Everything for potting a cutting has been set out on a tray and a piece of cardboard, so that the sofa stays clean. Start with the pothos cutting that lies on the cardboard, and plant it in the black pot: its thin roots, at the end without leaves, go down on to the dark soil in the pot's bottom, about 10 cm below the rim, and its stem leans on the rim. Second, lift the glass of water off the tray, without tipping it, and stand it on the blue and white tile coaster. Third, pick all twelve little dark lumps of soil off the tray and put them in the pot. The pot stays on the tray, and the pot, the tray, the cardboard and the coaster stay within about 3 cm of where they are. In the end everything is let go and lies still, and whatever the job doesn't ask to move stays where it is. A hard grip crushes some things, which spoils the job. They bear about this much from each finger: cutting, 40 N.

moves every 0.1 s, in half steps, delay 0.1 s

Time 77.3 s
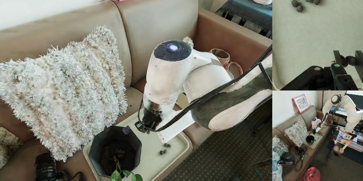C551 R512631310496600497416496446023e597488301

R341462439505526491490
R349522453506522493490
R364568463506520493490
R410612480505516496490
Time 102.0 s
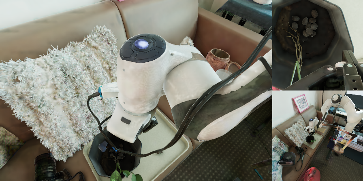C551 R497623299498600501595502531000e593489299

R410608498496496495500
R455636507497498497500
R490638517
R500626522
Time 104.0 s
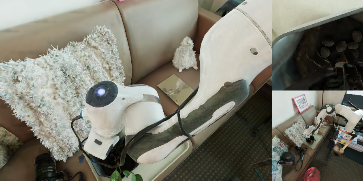C551 R482651299500600500594500533000e577516293

R502498495
R502498495
R503500497
R503500497
R504500498
R504498498
hold
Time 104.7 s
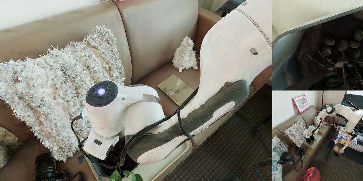C551 R482651299500600500594500533000e577516293

hold
R502482499500500500514
R502466499500500500512
R503420501502500499510
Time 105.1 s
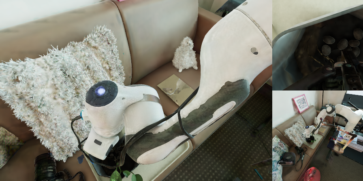C551 R482651298500600499594500533008e578516294

R506378504
R536348509
R569334511503504497500
R630376512502512495500
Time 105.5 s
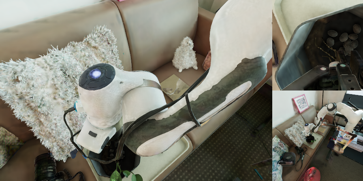C551 R480639299498600498594502534013e580510296

R679424511501518493500
R709480506501522493500
R711516503501524497500
R679568500502528499500
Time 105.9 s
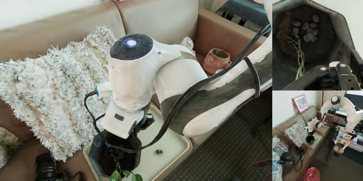C551 R502625302501600499596500529013e597492302

R645604501501530502500
R592628499501530502532
R551638499502528504532
R519626499502526504530
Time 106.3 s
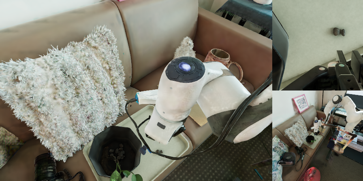C551 R526640303502600499599498517020e606493305

R500618504502522504519
R489590511503518503510
R485568517504514505500
R484542519504510505500
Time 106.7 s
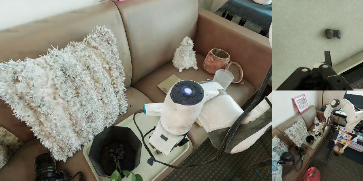C551 R530654301502600498600498509045e605502306

R485524521504508505500
R487514521503506503500
R488510518505506502500
R491510515505506502500
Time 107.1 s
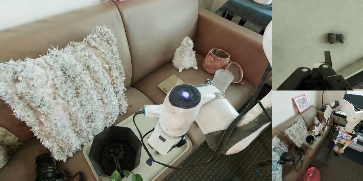C551 R529658301501600498600499507045e604506306

R490510513503506503500
R492510512
R496506510
R498502505
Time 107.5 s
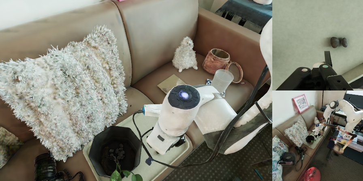C551 R528659303500600499600500505045e602506306

hold
hold
hold
hold
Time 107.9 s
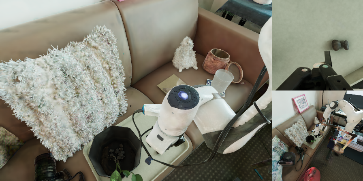C551 R527659303500600500600500504045e601507305

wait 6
R502512499
R501524497
R501546497
R497566497
R491570499
R487566501
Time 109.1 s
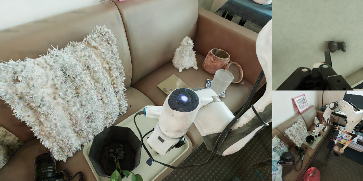C551 R529664303501600499600499504045e601510305

R486554503
R487544505
R488530507e482524492
R490520508e484516493
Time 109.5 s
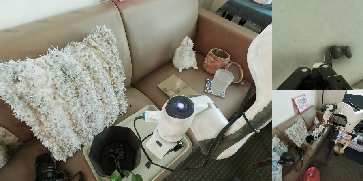C551 R529670302501600498600499503045e599515305

R492512507
R491508506
R493508505
R494508502
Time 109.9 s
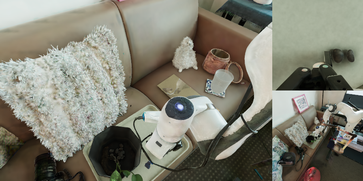C551 R528671303500600499600500504045e598516304

R496508502502500499460
R497506499500500500460
R497504499500500500460
R500502500500500500469
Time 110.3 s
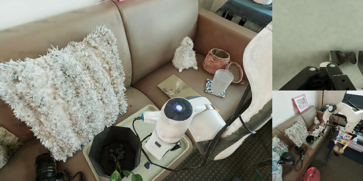C551 R528672303500600500600500504027e597517304

R500500500500500500479
R500500500500500500479
R500500500500500500479
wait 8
R500482500
R500464500
R507410501
R513358501
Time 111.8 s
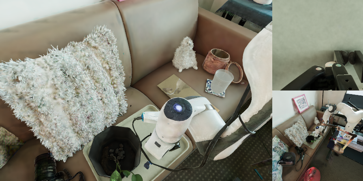C551 R527672303500600500600500504021e597517304

R528306499
R547276498
R553264492501500491490
R552264483500498489490
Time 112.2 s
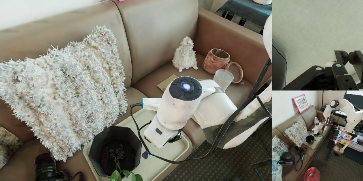C551 R524654305495600500600505503021e602503305

R497306471501496487490
R444350462501494487490
R389412456501494487490
R352456454500494489490
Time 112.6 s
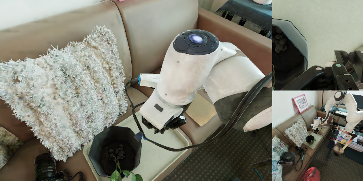C551 R520624306495600500600505501021e608481302

R333494462500494489490
R321516469499496492490
R357564478497498493490
R398606488495498493490
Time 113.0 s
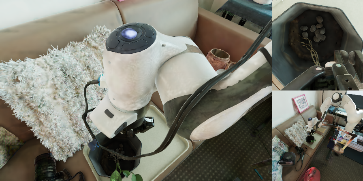C551 R492618299498600502600502504021e590485297

R452638498493500494490
R485654506494500496490
R497644510
R496626510
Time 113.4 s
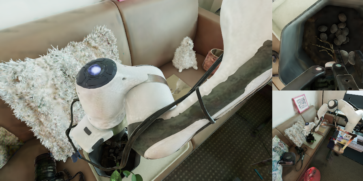C551 R484636297500600500600500503021e579501294

R491590510
R487560510
R486530508
R487510510
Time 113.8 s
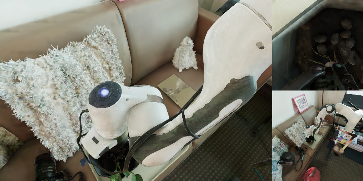C551 R484651297500600499600500502021e577513293

R490500508
R494496507
R496496506
R497496503
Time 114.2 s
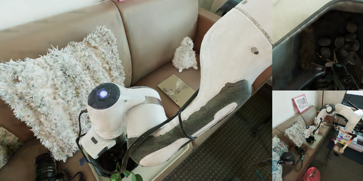C551 R483652297500600499600500502021e576514293

R499498503
hold
hold
hold
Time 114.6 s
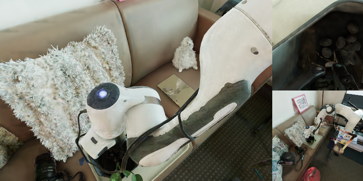C551 R483652298500600500600500504021e576514293

hold
hold
R501482502499500498514
R501468502499500498512
R502424499499500498512
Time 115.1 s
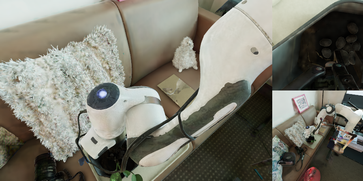C551 R483651298500600500600500504024e576514293

R503382497499500498505
R514340492
R530312490498502494500
R578318494497502493500
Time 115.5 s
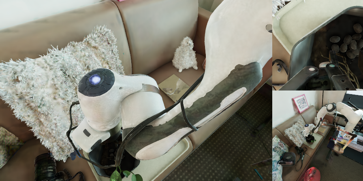C551 R478638300497600501600503505033e578506294

R620336499496502491500
R666374504496502491500
R692402506496502491500
R695422501494502491500
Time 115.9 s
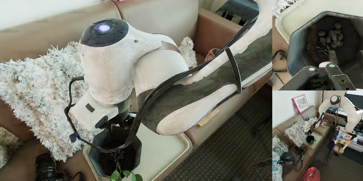C551 R488616303497600502600503505033e589487297

R682430495493502494500
R651438490496500495540
R626442486497500497540
R591452480497500497540
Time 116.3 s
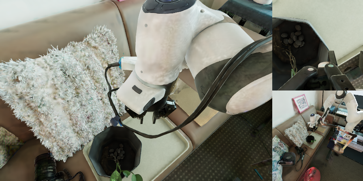C551 R511609308499600501600501504040e607475298

R567460479497500497540
R541470479497500497533
R526476479497500499524
R515480479497500499513
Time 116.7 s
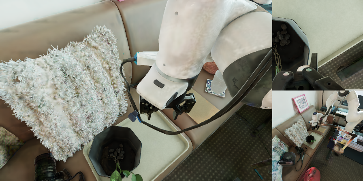C551 R520605308500600501600500504079e613469297

R513482479
R512484482
R513484484
R512486487
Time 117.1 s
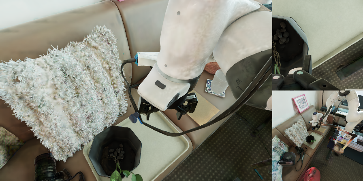C551 R520604306500600501600500504088e613468296

R510488492
R507494497
hold
hold
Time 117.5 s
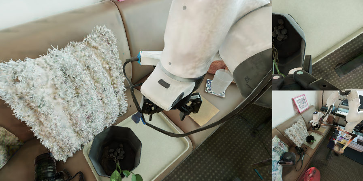C551 R522603305501600500600499503088e614466295

R496502500
R496502500
R496502500
R496502500
R496502500
R496502500
R496502500
R496502500
R496502502
R496502502
R496502502
R496502502
R496502502
R496502502
R496502502
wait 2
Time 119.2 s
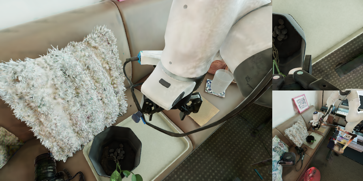C551 R522603305500600500600500504088e614466295

hold
hold
hold
hold
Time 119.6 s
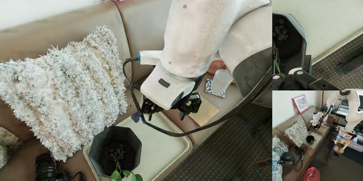C551 R522603305500600500600500504088e614466295

done
